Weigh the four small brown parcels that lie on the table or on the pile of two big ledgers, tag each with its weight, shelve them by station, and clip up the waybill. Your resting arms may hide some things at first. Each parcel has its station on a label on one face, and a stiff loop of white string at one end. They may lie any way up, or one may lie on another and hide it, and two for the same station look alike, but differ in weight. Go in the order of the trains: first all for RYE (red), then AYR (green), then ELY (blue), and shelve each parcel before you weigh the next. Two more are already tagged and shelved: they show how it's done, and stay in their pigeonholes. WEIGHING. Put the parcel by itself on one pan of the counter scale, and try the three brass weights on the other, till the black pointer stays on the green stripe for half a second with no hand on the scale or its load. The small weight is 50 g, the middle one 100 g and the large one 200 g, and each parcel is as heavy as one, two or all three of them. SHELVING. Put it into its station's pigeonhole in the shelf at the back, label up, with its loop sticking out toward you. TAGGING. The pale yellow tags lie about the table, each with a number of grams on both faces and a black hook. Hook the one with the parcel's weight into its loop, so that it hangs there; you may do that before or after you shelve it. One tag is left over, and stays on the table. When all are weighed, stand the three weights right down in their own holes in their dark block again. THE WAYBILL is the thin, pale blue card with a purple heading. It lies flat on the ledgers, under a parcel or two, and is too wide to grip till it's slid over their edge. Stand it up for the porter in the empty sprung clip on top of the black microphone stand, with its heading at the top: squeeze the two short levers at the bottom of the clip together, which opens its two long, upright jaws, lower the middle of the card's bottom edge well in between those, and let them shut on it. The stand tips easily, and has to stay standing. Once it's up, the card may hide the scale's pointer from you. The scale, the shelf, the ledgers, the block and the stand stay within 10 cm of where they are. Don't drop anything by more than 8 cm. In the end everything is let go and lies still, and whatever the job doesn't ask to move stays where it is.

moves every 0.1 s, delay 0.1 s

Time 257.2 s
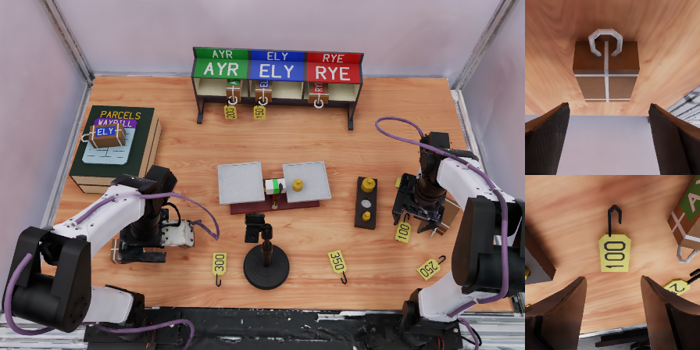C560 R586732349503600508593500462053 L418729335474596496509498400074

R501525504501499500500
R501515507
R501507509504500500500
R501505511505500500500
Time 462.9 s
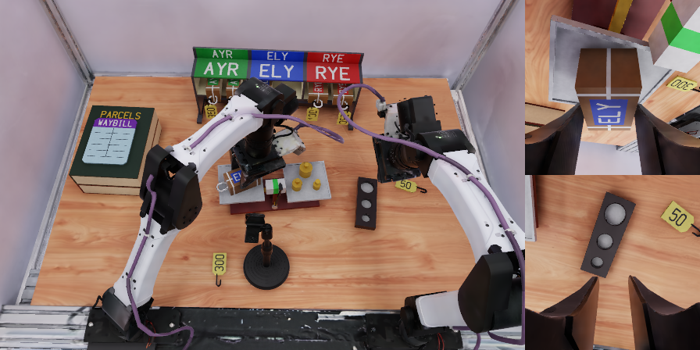C560 R568701367490587548598500520029 L485712371492600494541498409055

hold
L501498502
L501496502
L501495502
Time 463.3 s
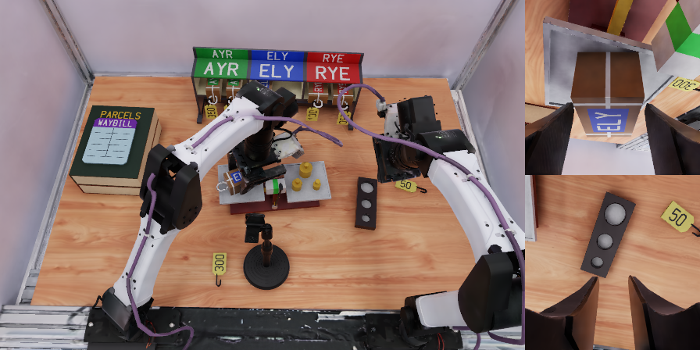C560 R568701367490587548598500520029 L484714371491599494541498409066

L500495501
L500497500
L503497502502500495500
L505495504504500490500
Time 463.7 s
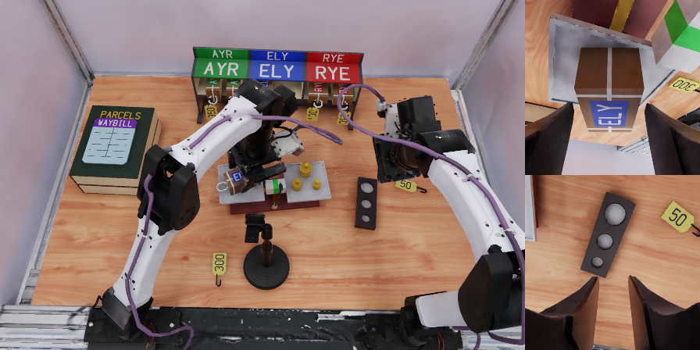C560 R568701367490587548598500520029 L484713371493600496541499409066

R490500501500502500500 L505490505508501483500
R481501502500504500500 L506485506510501476500
R462499503500505500500 L504481507514501468500
R449496505500507499500 L505480509516502463500
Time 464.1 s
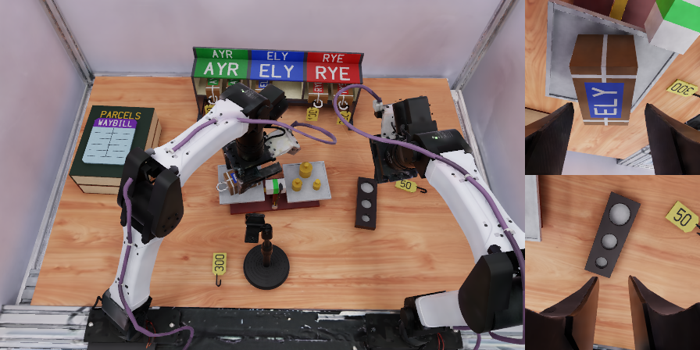C560 R564702366490588547598500520029 L483710370505600502541500409066

R435492511502510499500 L504482508518503459500
R428490513503513500500 L506482510520504456500
R435500514503514501500 L506483509521505454500
R445511514503514501500 L505482510523506452500
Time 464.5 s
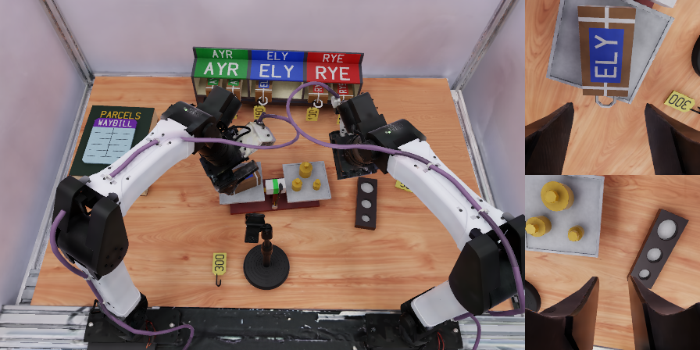C560 R541701369490587548598501520029 L476705367537591517544499410066

R472521511501512499500 L504481509524507452500
R487522510502509499500 L502480508526508452500
R497511510503506500500 L501482507525508455500
R500504508504504500500 L499483505524509458500
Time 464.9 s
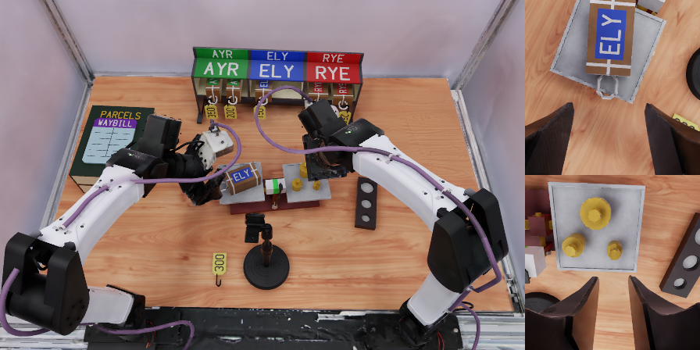C560 R531707371493588546599501513029 L470706364569564533546497411066

R501504504502503499500 L501485504520508465500
R503504502502503498500 L502487502516507471500
R503505502501503498500 L504488501512507479500
R504505501501503498500 L504490501508506485500
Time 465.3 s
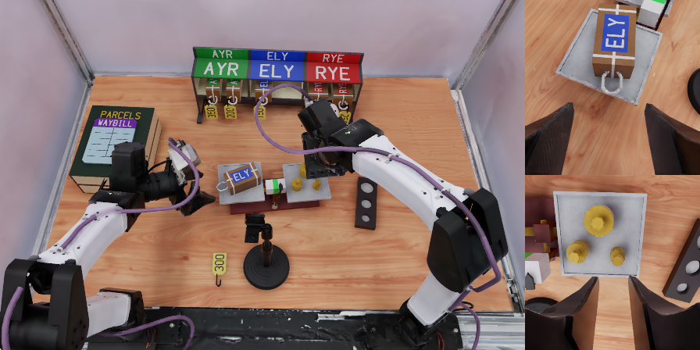C560 R530707372493587548599502512029 L467707364584536541545497411066

R503504501501503498500 L504490502506505490500
R502504500 L505493501504505493500
L504496500501504495500
L503499500500503496500
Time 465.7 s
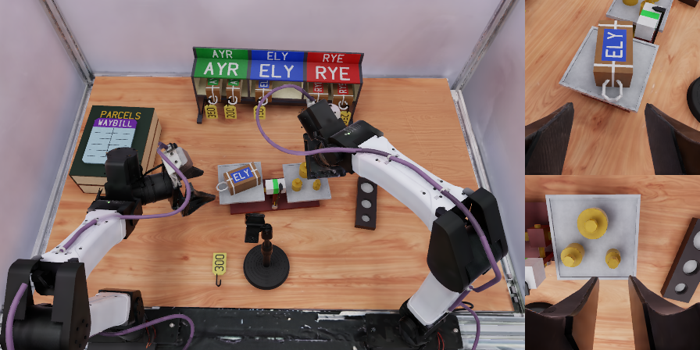C560 R531708372495587549600500509029 L467705364587527541543499410066

R499501499 L503500500499503497500
L502501500499503497500
L502502500499502497500
L501503500
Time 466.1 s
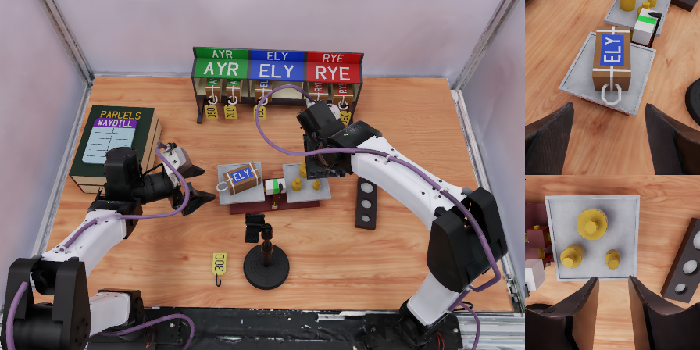C560 R531708372496587549600500509029 L467704364588524540542499409066

L501502500
hold
hold
hold
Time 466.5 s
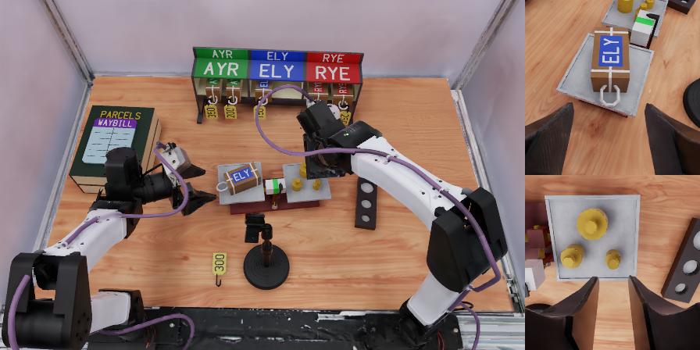C560 R531708372496587549600500509029 L468705364589523539541498409066

hold
R497511505501499501500
R495522510502499502500
R497529508501499501500
R499528506499499500500
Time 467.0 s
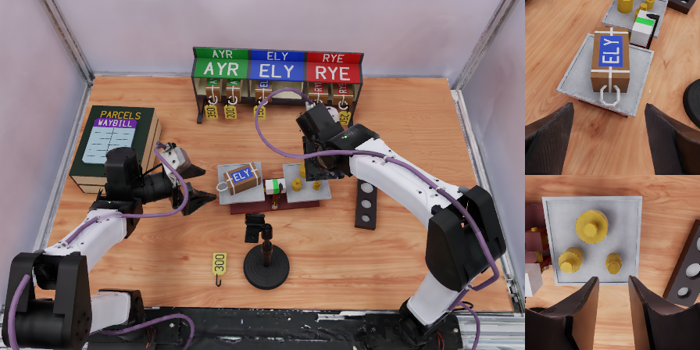C560 R531712373496587549600499509029 L468705364589523539541497409066

R499515505
R499503506
R499498505
R500497504
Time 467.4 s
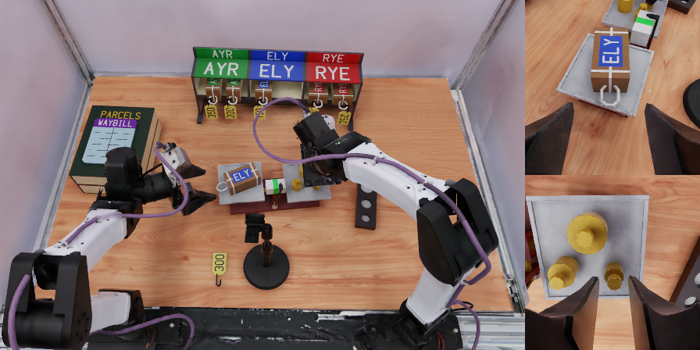C560 R531718373497588548600499509029 L468705364589523539541497409066

R500497503
R501498503
R501498502501499501470
R500498501501499501470
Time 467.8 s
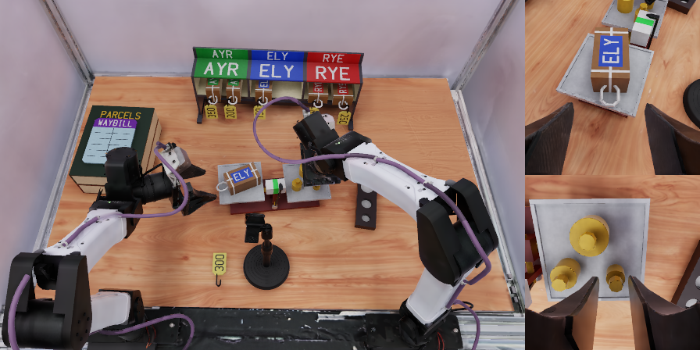C560 R530718373496587549600499509024 L468705364589523539541497409066

R500498500500499501481
R500498500500500501488
R500498500500500501488
R500498500500500501488
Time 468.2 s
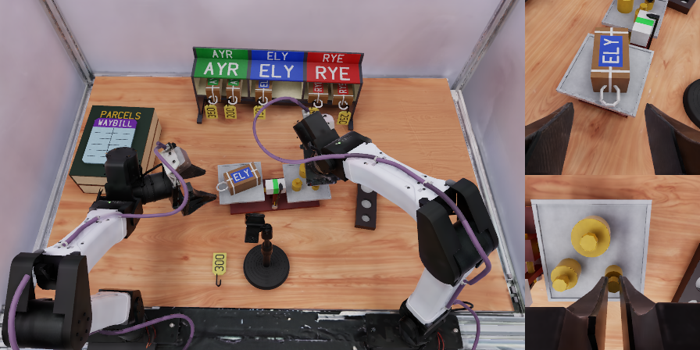C560 R530718374496587548599499510012 L468705364589523539541497409066

R499486501501500501490
R498474503
R499463501
R500453501
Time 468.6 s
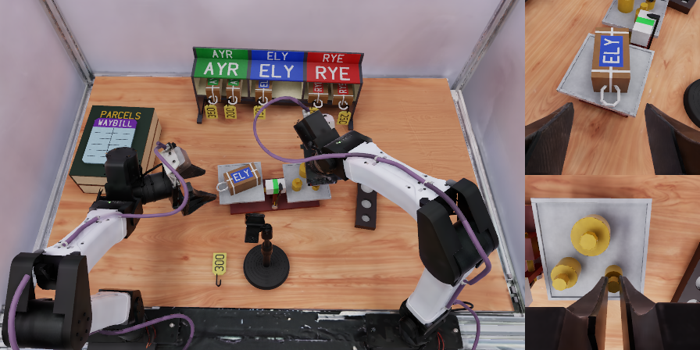C560 R530717373495588548599500510012 L468705364589523539541498409066

R501462500
R503473497
R511480492499500499490
R518481489
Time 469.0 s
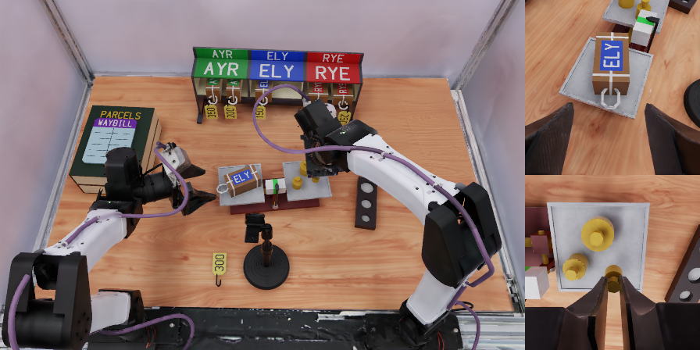C560 R530710374495587548599500510012 L468705364589523539541497409066

R529477486501499500490
R539476482
R550489476502498500490
R555500474502498500490
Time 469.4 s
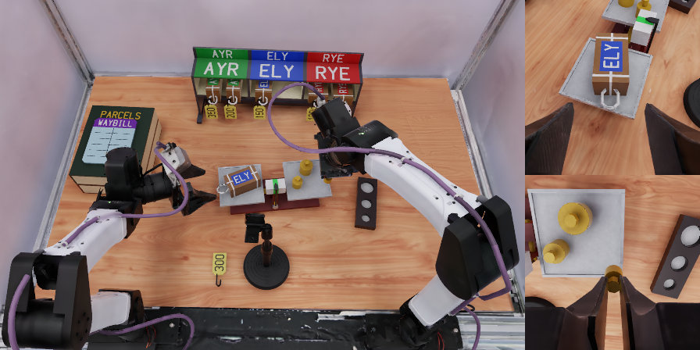C560 R538705370494587549599501510012 L468705364589523539541497409066

R552519476502497500490
R545529482504497500490
R532533490505497500490
R523533495505498500490
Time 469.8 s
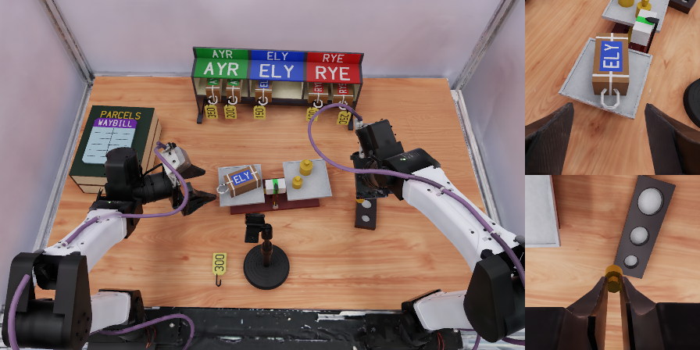C560 R557713360496588547600501508012 L468705364589523539541497409066

R512526500504498500490
R505520502503498500490
R500508505503498501490
R498501507504499501490
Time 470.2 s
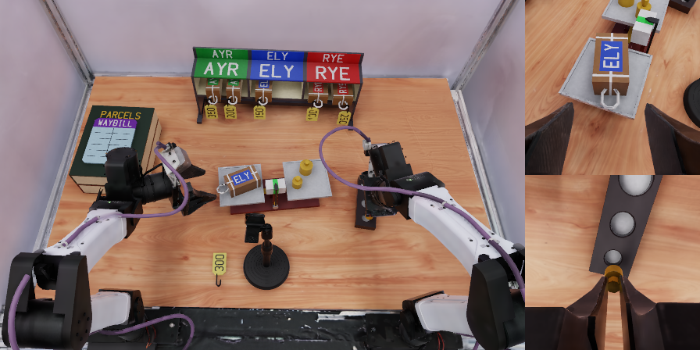C560 R562724356496589546600500509012 L468705364589523539541497409066

R498497507503500501490
R498497506
R499497504
R499498504
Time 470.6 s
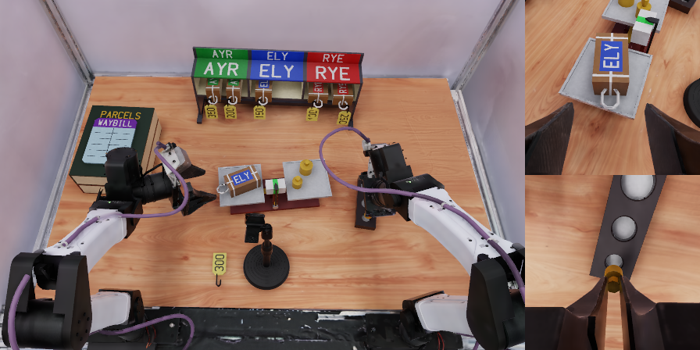C560 R562724357495588548600500510012 L468705364589523539541497409066

R499498504
R499498503
R500498502
R500498502
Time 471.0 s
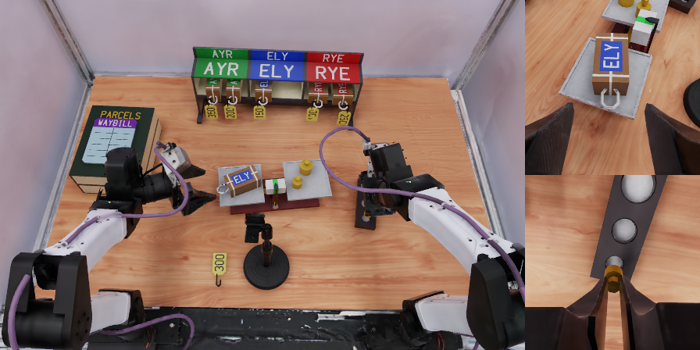C560 R562724357495587548600500510012 L468705364589523539541497409066

R500498502
R500498502
R500498502
R500498502
R500498502
R500499502
R500499502
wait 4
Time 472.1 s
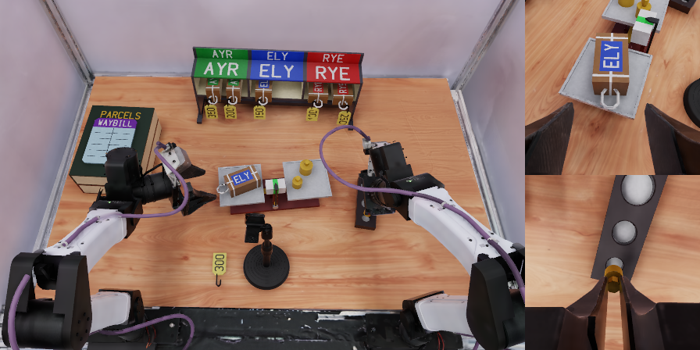C560 R562723358495587549600501510012 L468705364589523539541497409066

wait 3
R500503500
R501505501502500500490
R502509500501500500490
R503513497
R503514494
R503515491497499499490
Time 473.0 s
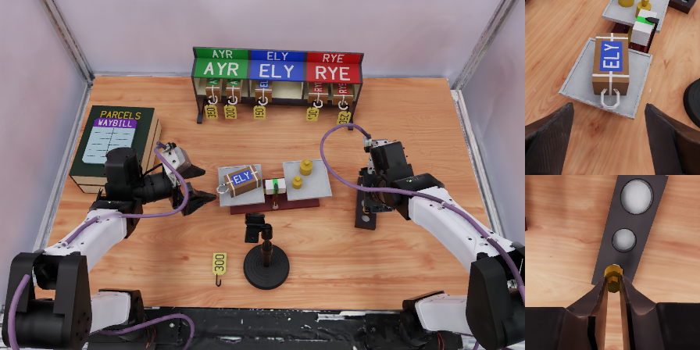C560 R562723360494586551600501509012 L468705364589523539541497409066

R502512492497499499490
R502510492497499499490
R502510492497499499490
R502509492
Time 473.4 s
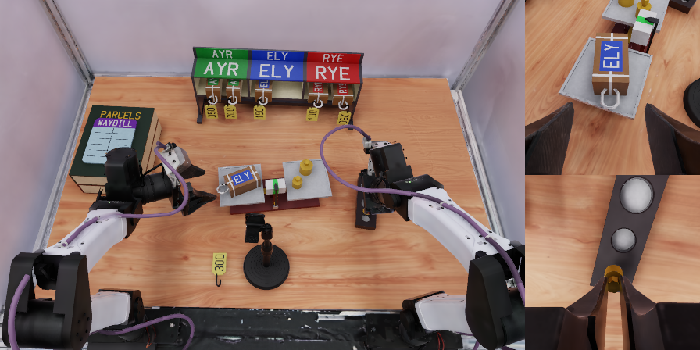C560 R562724359494586551600501509012 L468705364589523539541497409066

R502509492
R501507494
R500503497
hold
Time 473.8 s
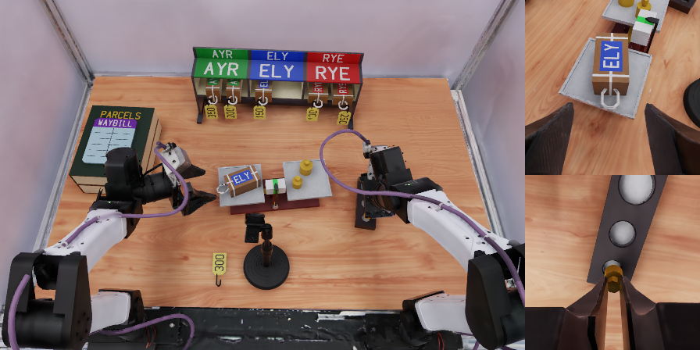C560 R563727357495587549600500510012 L468705364589523539541497409066

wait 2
R499503500
R499507500
R500510500
R500511500
R499510501
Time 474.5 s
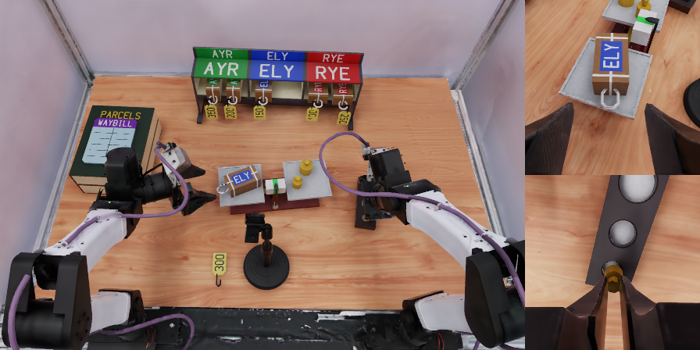C560 R563729357495587548600500510012 L468705364589523539541497409066

R499511502
R499511502
R499510501
R500509500
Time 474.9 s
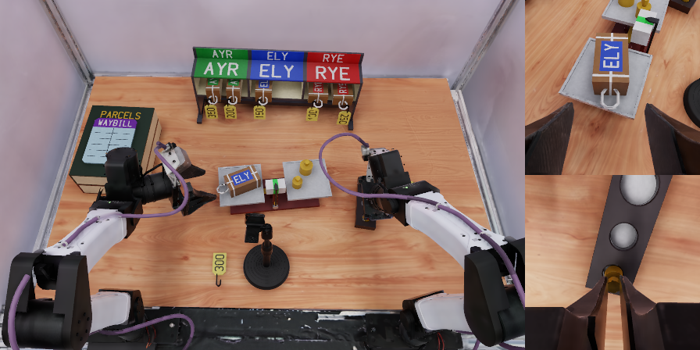C560 R562730358494587549599500510012 L468705364589523539541497409066

R501503500
R500502500
R500502499
R501502500
R501502500
R500502499
R500502499
R501502499
R501502499
R501502499
R500502500
R500502500500501500514 L507503507501500501500
R500502499500501500514 L515506514502499502500
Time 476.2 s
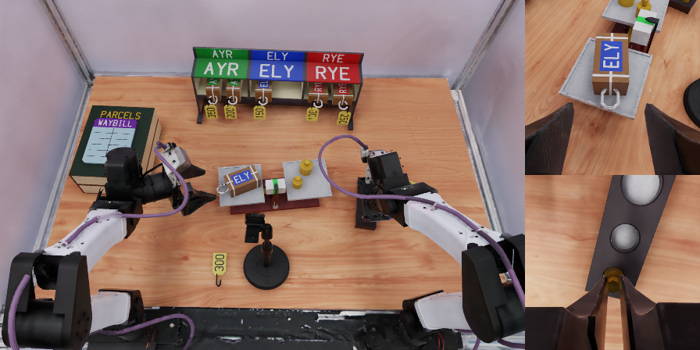C560 R562731358494587549599501510012 L468705364589523539541497409066

R501502500500501500513 L523511518503499503500
L529510520504499503500
R502491494498500499500 L529507522506499501500
R503485486495499498500 L528505523506498500500
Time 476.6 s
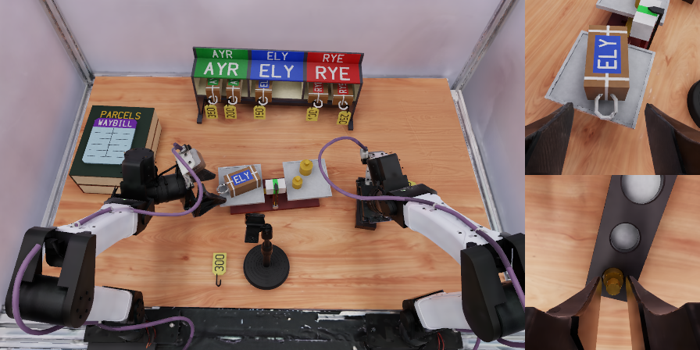C560 R562732357494587549599501510025 L474713366589528537540495408066

R499469485495493499500 L523502520505499499500
R495452489497488500500 L520498516505499499500
R487442503501481501500 L513491515506499498500
R482444510502477502500 L509488512506499498500
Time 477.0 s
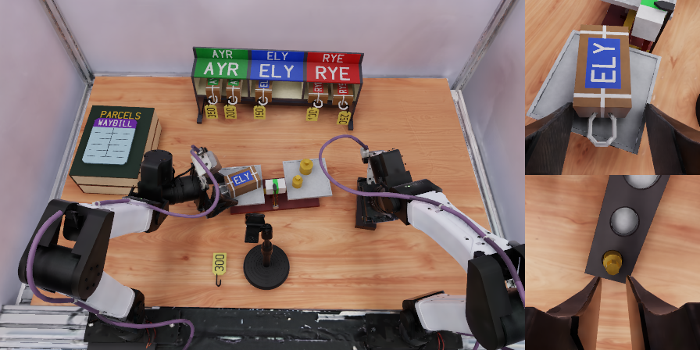C560 R562726355493589546599500515025 L480719368588531535539493408066

R484458509501480501500 L507486512506499498500
R486468507500484500500 L506485510505499498500
R491482501498489499500 L506486510505500498500
R494489497497493500500 L506486509505500498500
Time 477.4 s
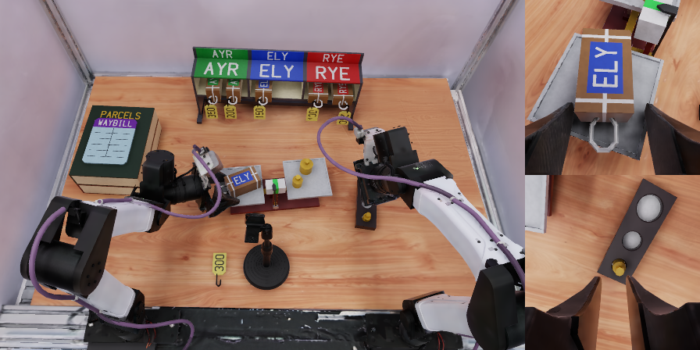C560 R559713361485586549596500529025 L480719368588530536540494409066

R495493495498495500500 L505488508505500498465
R495493495498496500500 L504492505503500499465
R495492497499496501500 L502497502501500500475
R495492497499496501500 L501498501501500500488
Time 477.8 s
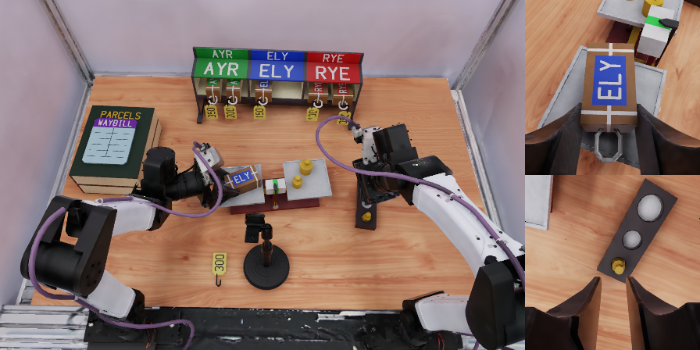C560 R559713360485587547595499532025 L481716370589528537540497408044

R495493499500497501500 L500499501501500500487
R496495499 L500499501501500500487
R498497499
hold
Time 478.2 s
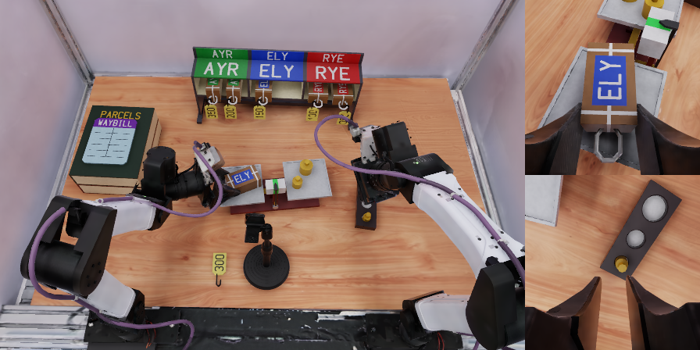C560 R557711360483587546594500534025 L482716370589527538540497408045

hold
hold
L500487502
L500474503503500500490
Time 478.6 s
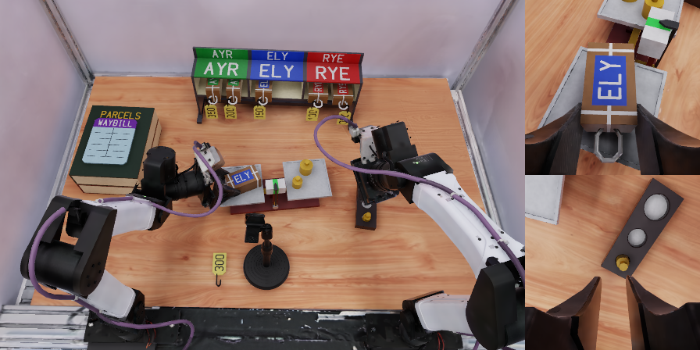C560 R557711360483587545594500535025 L482716371589527538540497408045

L500466501502500500490
L499460499501500500490
L500469499
L500480497
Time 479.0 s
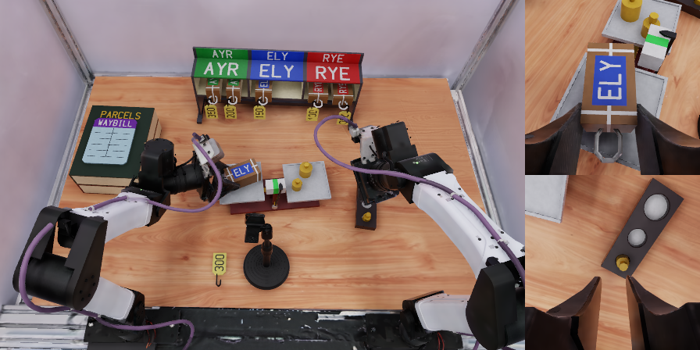C560 R557711360483587545594500535025 L482709372588528539541497409045

L500489496
L501491496
L501488497503502498490
L502486499504502498490
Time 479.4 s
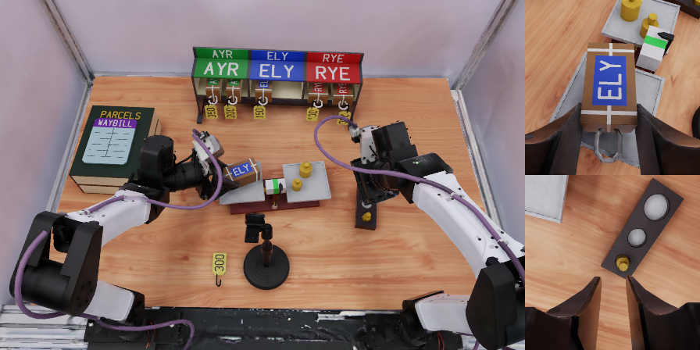C560 R557711360483587545594500535025 L481709371587531538542494409045

L504481509504496498490
L505479520503491499490
L510474537502482500490
L513472550501474500490
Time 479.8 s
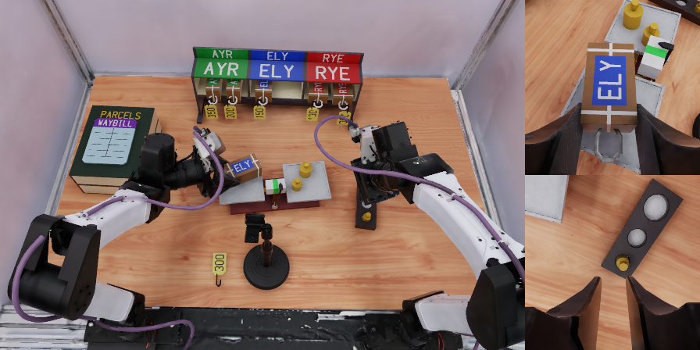C560 R557711360483587546594500535025 L483705373586529541544497410045

L517473559500465500490
L519480564498458500490
L520490561498453500490
L518494559499450499490
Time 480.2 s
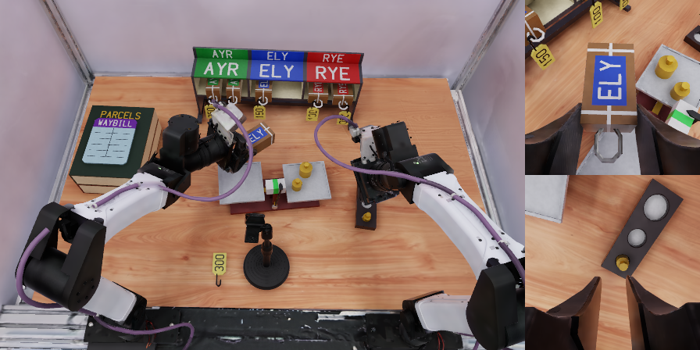C560 R557711360483587546594500535025 L492695387573528562565500424045

L515502552500449499490
L513506548501448499490
L514513540502448498490
L515519534503449498490
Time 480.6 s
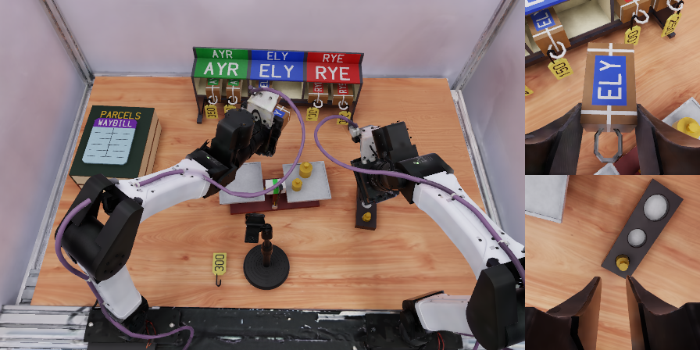C560 R557711360483587546594500535025 L504696399544531584588501453045

L513520529503457498490
L508519527503465498490
L497511528503475498490
L491504529503483497490
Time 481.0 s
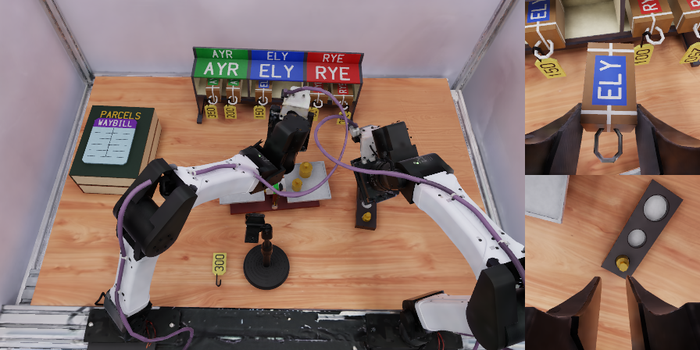C560 R557711360483587546594500535025 L515703405517531594598502482045

L488499522503488498490
L486498517503490498490
L485500513502491499490
L486501510502492500490
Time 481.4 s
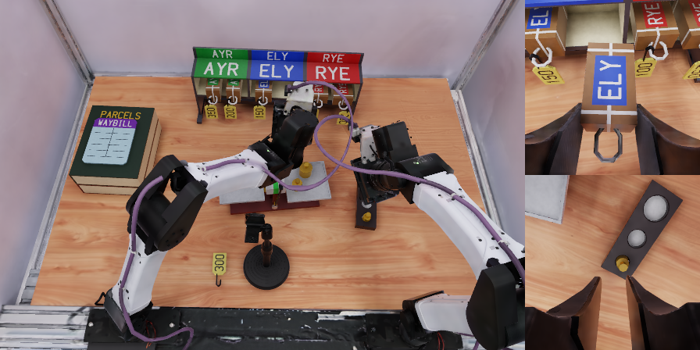C560 R557711360483587546594500535025 L517703409512529595599500487045

L486502510502492500490
L487501510502492500490
L488501509502493500490
L491500507502495499490
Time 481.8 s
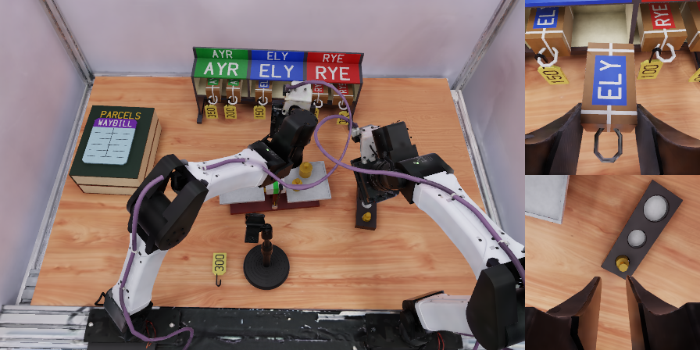C560 R557711360483587546594500535025 L515704410509529595600501490045

L496498503502497499490
L500497501
L503497499
L503498499
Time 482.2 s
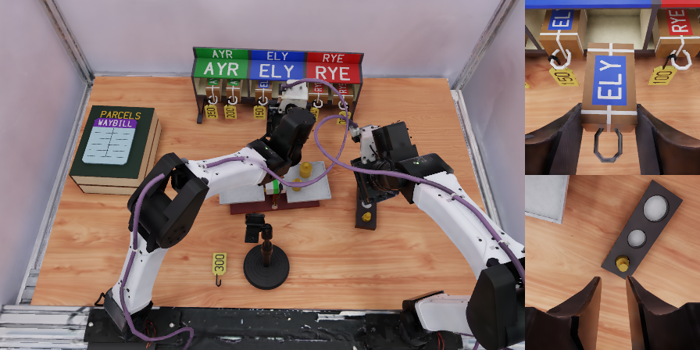C560 R557711360483587546594500535025 L512704412504528596600501495045

L503500499
L502501498
L502501498
L501502498
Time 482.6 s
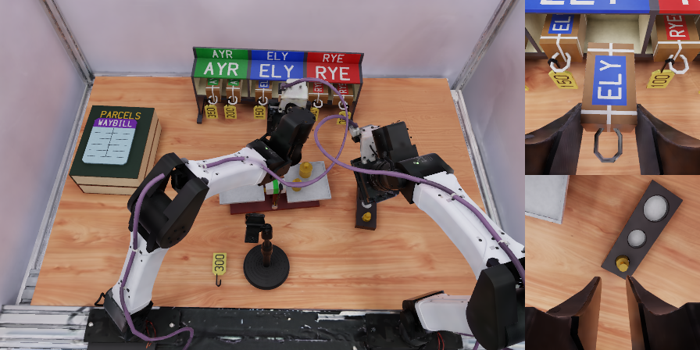C560 R557711360483587546594500535025 L512703412505527596600500495045

L500502499
L500502499
L500502499
L501505506
L502508513499501499490
L504510518
L505508522500501498490
L502502522
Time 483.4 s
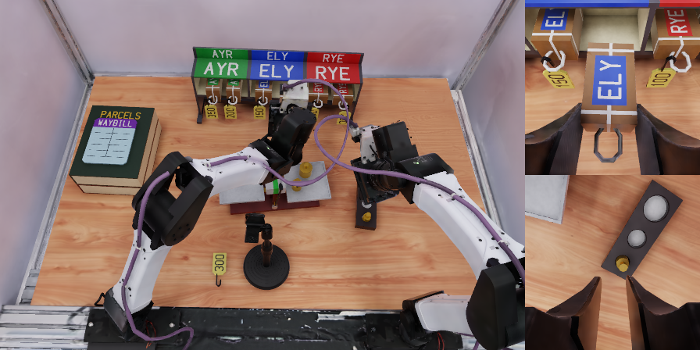C560 R557711360483587546594500535025 L513707414505528596600501495045

L502498519501500497490
L502494514501500497490
L503492509501501497490
L503494505
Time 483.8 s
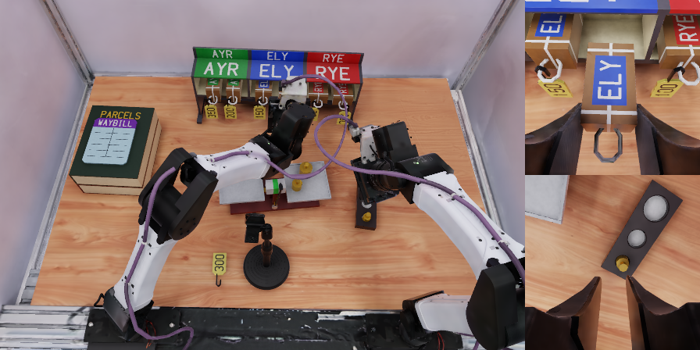C560 R557711360483587546594500535025 L513708419504528596600500496045

L502495504
L502495504
L502495504
L501495504
